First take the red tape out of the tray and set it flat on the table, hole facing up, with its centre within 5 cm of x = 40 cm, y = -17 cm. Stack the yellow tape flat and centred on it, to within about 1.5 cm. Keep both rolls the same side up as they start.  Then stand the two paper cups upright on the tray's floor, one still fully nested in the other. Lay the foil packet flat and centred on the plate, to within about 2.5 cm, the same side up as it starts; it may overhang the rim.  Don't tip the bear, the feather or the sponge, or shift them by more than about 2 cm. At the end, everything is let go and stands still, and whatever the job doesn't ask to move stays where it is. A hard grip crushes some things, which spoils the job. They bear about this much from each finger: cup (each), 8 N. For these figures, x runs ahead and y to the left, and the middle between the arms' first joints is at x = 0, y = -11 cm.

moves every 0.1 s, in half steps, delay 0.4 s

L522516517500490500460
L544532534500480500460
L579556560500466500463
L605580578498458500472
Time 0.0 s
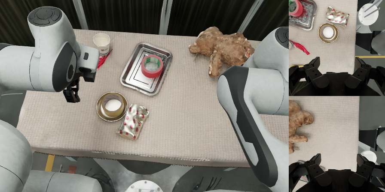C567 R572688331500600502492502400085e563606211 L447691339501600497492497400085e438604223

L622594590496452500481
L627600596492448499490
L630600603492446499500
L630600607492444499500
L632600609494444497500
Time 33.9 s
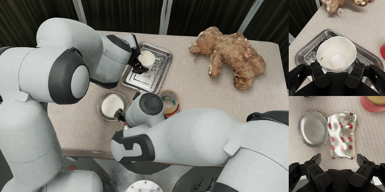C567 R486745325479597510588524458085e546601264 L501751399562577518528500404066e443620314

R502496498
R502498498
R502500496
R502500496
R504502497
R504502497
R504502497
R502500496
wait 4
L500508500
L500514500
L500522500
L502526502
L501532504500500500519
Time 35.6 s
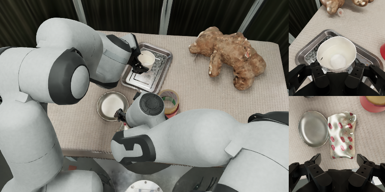C567 R486745325479597510588524458085e546601264 L501750399562577518528500404066e443619314

L501534506500500500519
R500526502 L504532502500500500516
R500552504 L506526501500500500508
R499572506 L494518497
R497584512 L483512494
R490580519 L473504491
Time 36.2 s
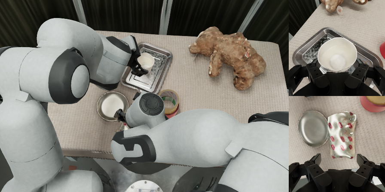C567 R486745325479597510588524458085e546601264 L500752398561577518528500404081e443620314

R485572522 L463498487
R479556526 L460472485
R474542527502502496500 L458448483
R472536527498502486500 L452416484
R472532527493504477500 L444394483
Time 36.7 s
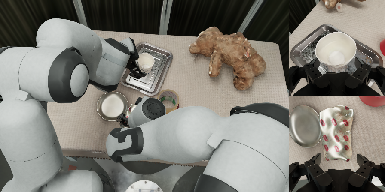C567 R487753323478597508588523458085e540604268 L498754397561577518529500404085e442620314

R475534519486504464500 L426388497
R478534515481504455500 L410390511
R482530518488504464500 L397406532
R485526522497504477500 L391424547494502499500
R489526523501504488500 L407446549494502497500
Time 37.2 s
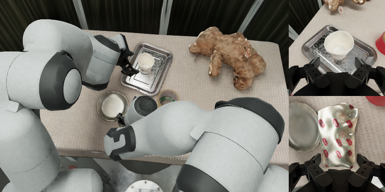C567 R486758325485599505590515459085e534607272 L489744396561577520529502404085e439614307

R494524517503504492500 L427464549494502497500
R494520515503504494500 L462482534492502497500
R490516515 L487496521492502497500
R491514511502502496460 L502506512492502497500
R493512509500500498460 L507510509494504497500
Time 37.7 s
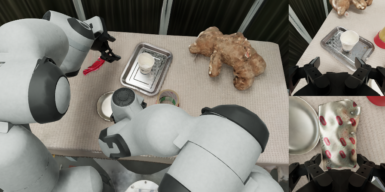C567 R484760325501600498591499458085e528609269 L470727403561577521529503404085e436608298

R495510505500500498460 L505510509494502499500
R498508504500500500460 L505510511494502499500
R500508502500500500460 L503510510
R500508500500500500460 L503508510
R502508500 L501506508
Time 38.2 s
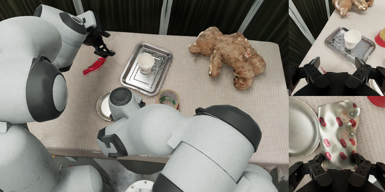C567 R483761326502600498590497456075e525611269 L466725405561577521529502404085e435608298

R502508500 L500502504
R502508500
R502508500 L500496498
R502508500 L500496496
R502508500 L500496496
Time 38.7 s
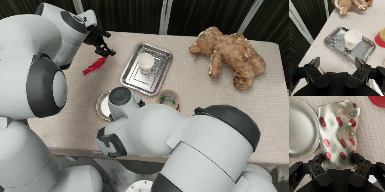C567 R483761327502600498590497456075e525611269 L467726406562577518529500404085e434609300

R500478502 L500496496
R500448502 L499496496
R475420521 L499496496
R451398536500502504490 L499496496
R418396560501504508490 L499496496
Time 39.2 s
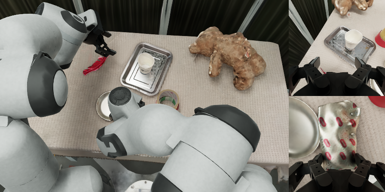C567 R483761327503600498590497456075e525611269 L467727407562577518528500404085e434609300

R398406578501506510490 L500496496
R402456577501506508490 L500498496
R415504570500504504490 L500500496
R446552548 L501500494
R466582528 L501502494
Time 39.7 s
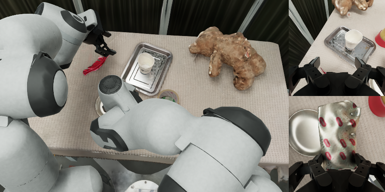C567 R475750334503600500590497456075e527609268 L467726407562577518528500404085e434609300

R482568514 L500502496
R487540510
R487510510499500508490
R487492510501500512490
R491486507499500510490
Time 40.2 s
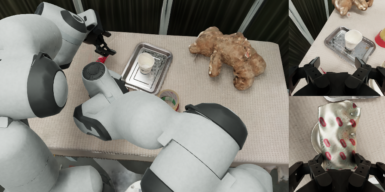C567 R464751343503600500589497454075e520615272 L467726406561577518528500404085e435609300

R498488502499498506490
R501492494
R501494490
R501496490
R505500491
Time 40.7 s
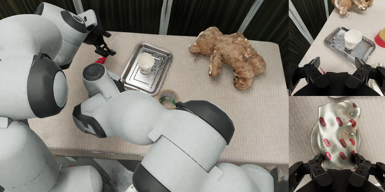C567 R462755345502600500588499453075e517618274 L467726406561577518528500404085e435609300

R509500493
R509502495
R506500497
hold
hold
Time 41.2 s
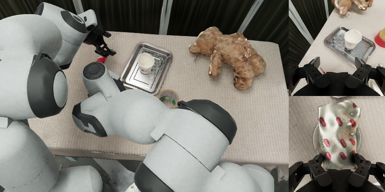C567 R461754345500600500589500454075e518618274 L467726406561577518528500404085e435609300

hold
hold
hold
hold
R493506505
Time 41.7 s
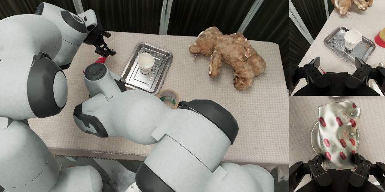C567 R462754344500600499589499454075e518617274 L467726406561577518528500404085e435609300

R487508508
R485516508
R485522510
R485522510
R485522510
R486520512500502500514
R486518512500502500510
R486514512500502500510
R491510509500500500505
R495506507
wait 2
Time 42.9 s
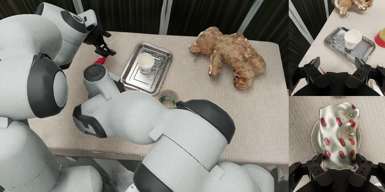C567 R461756345500600500589500454082e517618275 L467726406561577518528500404085e435609300

hold
R500496496
R500496496
R500496496
R502496496
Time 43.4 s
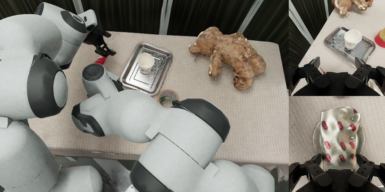C567 R460757346500600500589500454085e516620276 L467726406561577518528500404085e435609300

R502496496
R502496496
R502496496
R505484493
R509472489
R511450489
R514430488
R518400486
R522376487
R522378485
R522390483500504496500
R522430483500504496500
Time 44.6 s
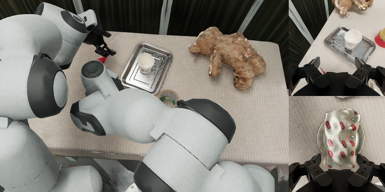C567 R459752346499600500589501455085e519617275 L467726406561577518529500404085e435609300

R524466483499504494500
R524494483499504492500
R524506487501504492500
R522508489501504492500
R519504492501504492500
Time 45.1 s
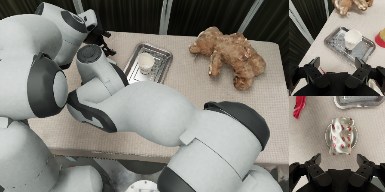C567 R458732347497600500589503455085e528610271 L467726406561577518529500404085e435609300

R513502494501504494500
R509498495
R504496497
R502496498
R502496498
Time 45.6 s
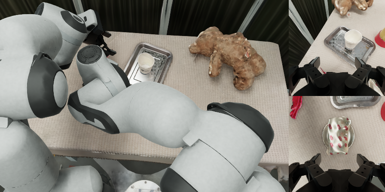C567 R461732345499600499589500455085e529609270 L467726406561577518529500404085e435609300

hold
hold
hold
hold
hold
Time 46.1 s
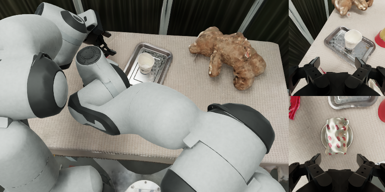C567 R461732345500600499589499454085e529608269 L467726406561577518529500404085e435609300

hold
hold
hold
hold
hold
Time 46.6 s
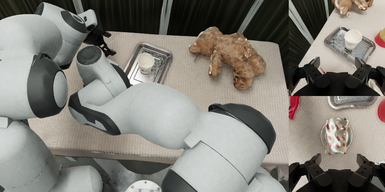C567 R462732345500600499589499453085e530608269 L467726406561577518529500404085e435609300

hold
hold
hold
hold
hold
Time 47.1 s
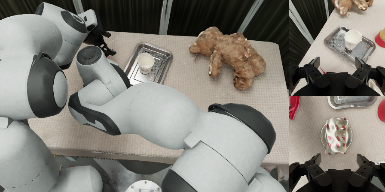C567 R462732345500600499589499453085e530608269 L467726406561577518529500404085e435609300

done
